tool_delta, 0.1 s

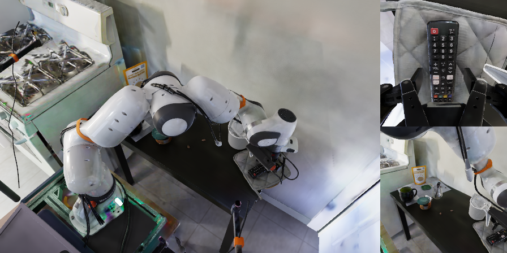R 335 1037 612, -3 100 0, -54 -1 84, 65. Camera 1080, 0 78 63, 100 0 0

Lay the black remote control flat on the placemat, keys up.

R494498518501497500501
